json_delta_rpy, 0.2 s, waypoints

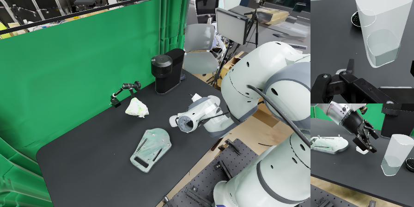R 378 -211 144, 22 -75 -62, -98 -15 -16, 83. Camera 113 345 879, 52 -39 -76, -60 -80 0

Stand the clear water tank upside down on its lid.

{"arm": {"position": {"x": -9.5, "y": -18.5, "z": -27.1}, "rotation": {"roll": -22.2, "pitch": -1.0, "yaw": 9.9}}}
